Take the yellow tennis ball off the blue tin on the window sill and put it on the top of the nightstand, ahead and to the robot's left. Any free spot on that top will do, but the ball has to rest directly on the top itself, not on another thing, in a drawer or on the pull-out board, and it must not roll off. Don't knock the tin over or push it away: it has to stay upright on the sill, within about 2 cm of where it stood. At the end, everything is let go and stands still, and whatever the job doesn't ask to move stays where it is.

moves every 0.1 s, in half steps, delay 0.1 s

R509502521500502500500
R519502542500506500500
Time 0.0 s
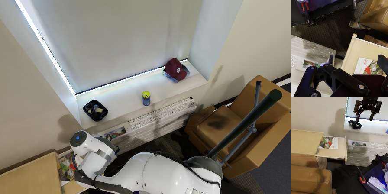C553 R440735307502600498429500429090e544637260

R537504583500512500500
R553504618502514501500
R566508653502518501500
R573510670503520499500
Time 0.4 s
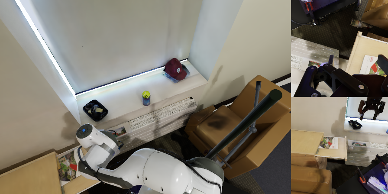C553 R446735320501600497424499435090e543636260

R575512678503520499500
R574510682501520498500
R572508685502520496500
R570508689502522496500
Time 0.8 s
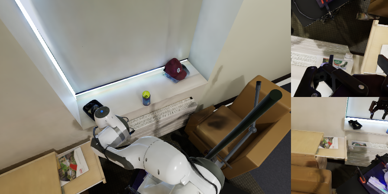C553 R458737344499600498417498445090e538634263

R570508693502522496500
R572510694501520494500
R574512698501520494500
R576512699501520494500
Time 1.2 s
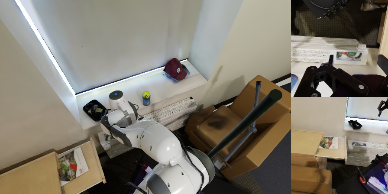C553 R469738370498600499410497456090e528631273

R576514699501520494500
R574514698500522496500
R570514698499522497500
R569514699499522497500
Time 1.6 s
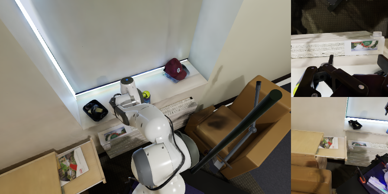C553 R482739396498600500406498467090e517631289

R570514702499520497500
R570514700497520496500
R571514698496520495500
R572514697496520495500
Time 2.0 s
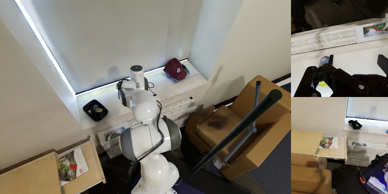C553 R493740422498600501402498479090e507637308

R566520687495520497500
R561524675496518498500
R551536651496514498500
R542542631496512498500
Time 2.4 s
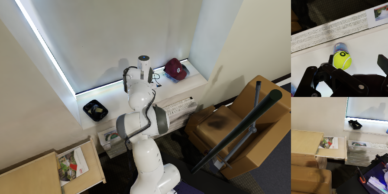C553 R504743446499600502400499491090e501648327

R525548597496508500500
R514548573497506501500
R503538549
R498526530
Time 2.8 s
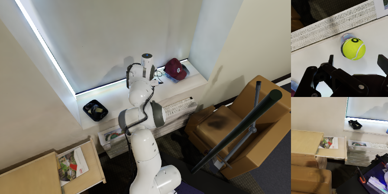C553 R508752456501600501400501495090e500659338

R495510522
R496498516
R495492513
R496492512
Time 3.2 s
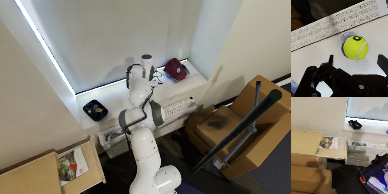C553 R508754458501600501400501495090e500662340

R496494512
R497494510
R498496508
R499498506
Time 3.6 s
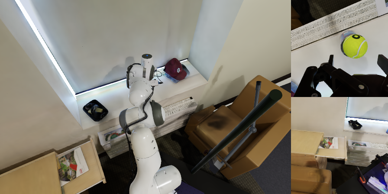C553 R508753459500600501400500495090e500662340

hold
hold
hold
hold
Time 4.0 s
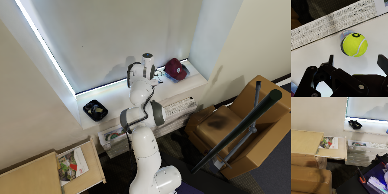C553 R508753459499600500400499495090e501663341

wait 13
R495518497
R490536497
R486566497
R484592501
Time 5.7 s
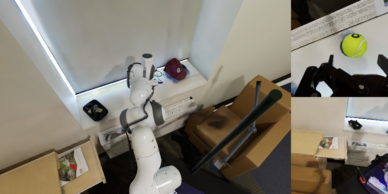C553 R507755458499600499400499495090e500664342

R486584506
R492582507
R495574509
R498558508
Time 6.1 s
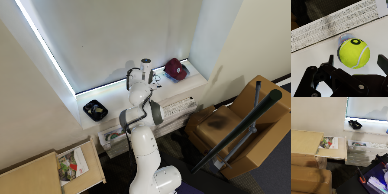C553 R505767458499600498400499495090e499667344

R498548508
R498534508504502500460
R498524508504502500460
R498516508504500500460
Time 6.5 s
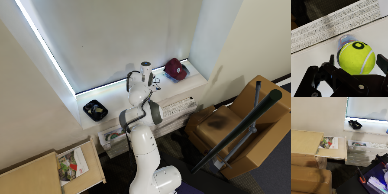C553 R505772458500600498400500496077e499669345

R498512508504500500460
R498512508504500500460
R498514508504500502460
R498514508504500502460
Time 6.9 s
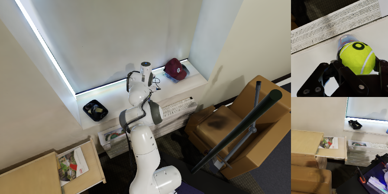C553 R505772458500600498400500496060e499669345

R499514506504500502460
R500498504
R499480502
R500444500
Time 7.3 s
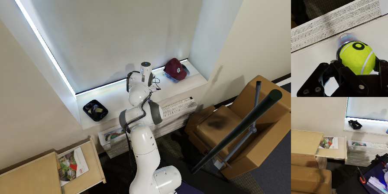C553 R505772459499600499400499496060e499669345

R500410500
R501394498
R502390492
R507416488
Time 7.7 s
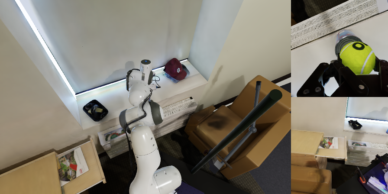C553 R503763461497600502400497496060e499667344

R512446486496500495490
R515468485494500494490
R516480486494500494490
R515480485494500494490
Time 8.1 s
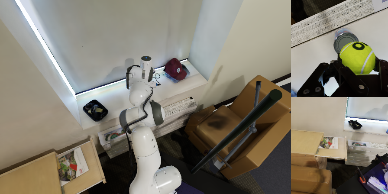C553 R503758461496600502400496496060e500664342

R516480486495500493490
R512480490496500495490
R506482494
R502486496
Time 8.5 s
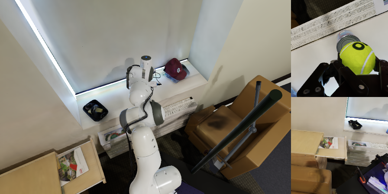C553 R505757459499600500400499496060e500664342

R501494498
hold
hold
R498504499
